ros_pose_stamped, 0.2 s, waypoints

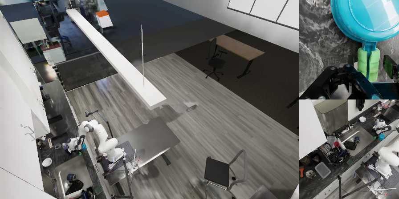R 375 -341 174, -9 5 -99, -86 50 10, 53. Camera 81 1093 2381, -38 -58 -72, -84 54 0
pose: {position: {x: 0.3746, y: -0.3412, z: 0.1742}, orientation: {x: 0.499, y: -0.865, z: -0.045, w: 0.026}}
gripper: {position: 0.0534}

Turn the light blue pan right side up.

pose: {position: {x: 0.3721, y: -0.3410, z: 0.1748}, orientation: {x: 0.500, y: -0.864, z: -0.047, w: 0.027}}
gripper: {position: 0.0544}
